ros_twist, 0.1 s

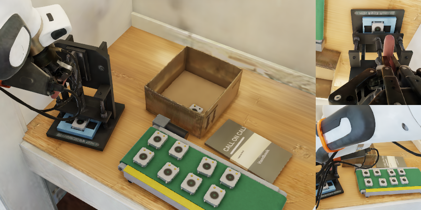R 547 213 255, 30 10 -95, -32 95 -1, 8. Camera 149 -369 899, 54 40 -74, 59 -81 0

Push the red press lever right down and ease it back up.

twist: {linear: {x: 0.059, y: 0.018, z: 0.187}, angular: {x: 0.00, y: 0.00, z: 0.00}}
gripper: {position: 0.009}
